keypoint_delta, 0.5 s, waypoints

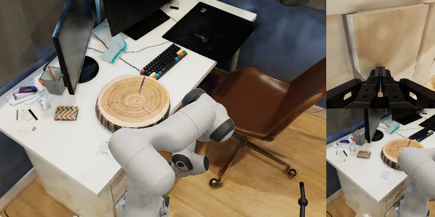R -62 1586 932, -79 59 17, 51 79 -35, 1. Camera 1304, 0 76 65, 100 0 0

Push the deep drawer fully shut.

R483500512503504498498497502
